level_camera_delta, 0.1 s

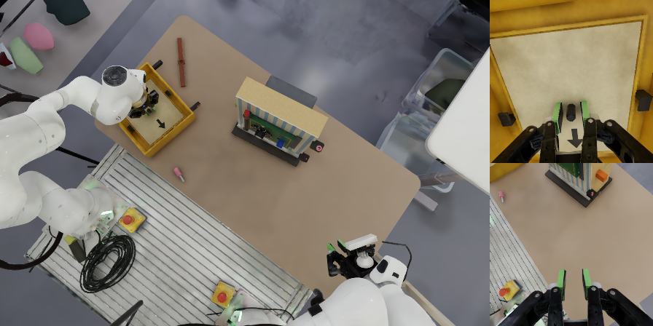R 259 960 -112, -27 86 44, 94 14 31, 23. L -384 1240 381, 0 100 0, 74 0 67, 26. Camera 1267, 0 99 14, 100 0 0

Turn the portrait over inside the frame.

R500500500500500500499 L500496500500500500499
